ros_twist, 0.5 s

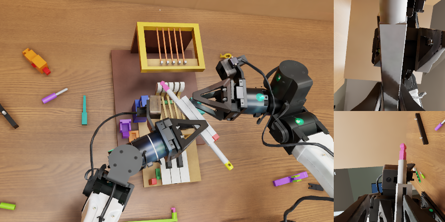R 329 -5 296, 7 99 -14, -3 -14 -99, 39. L 273 -8 281, 37 -92 11, 11 16 98, 18. Camera 140 206 860, 27 -23 -93, -6 -97 23

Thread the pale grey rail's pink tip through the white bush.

right_twist: {linear: {x: -0.003, y: -0.001, z: -0.003}, angular: {x: -0.01, y: 0.03, z: 0.00}}
right_gripper: {position: 0.041}
left_twist: {linear: {x: 0.003, y: 0.001, z: 0.005}, angular: {x: -0.01, y: -0.03, z: 0.03}}
left_gripper: {position: 0.000}
